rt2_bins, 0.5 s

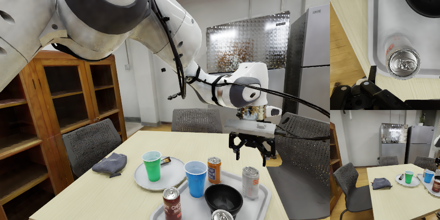R 566 -445 152, 0 -1 -100, 35 94 -1, 80. Camera -12 -339 501, 92 32 -24, 30 -95 -10

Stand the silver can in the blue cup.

0 128 129 128 128 128 128 22
